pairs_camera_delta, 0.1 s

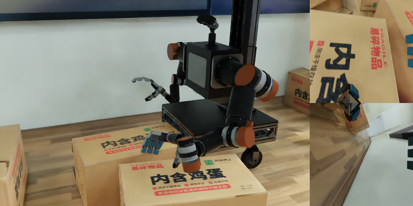R -90 -65 2322, -74 67 -4, 59 62 -52, 141, tips -102 -34 150, -164 -200 127, -134 -218 125, -105 -236 124. L 49 276 1463, -21 98 0, -74 -16 65, 145, tips -105 36 147, -157 205 127, -127 221 126, -94 234 127. Camera 1111, 0 -94 -34

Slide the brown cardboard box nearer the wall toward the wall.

R: grip=-1 index index_x=+0 index_y=+0 index_z=+0 middle middle_x=-1 middle_y=-1 middle_z=-1 | L: position x=-9 y=-4 z=+6 rotation rx=+3.3 ry=-1.3 rz=-8.4 grip=-1 thumb thumb_x=+0 thumb_y=+0 thumb_z=+0 index index_x=+0 index_y=+0 index_z=+0 ring ring_x=+0 ring_y=+0 ring_z=+0
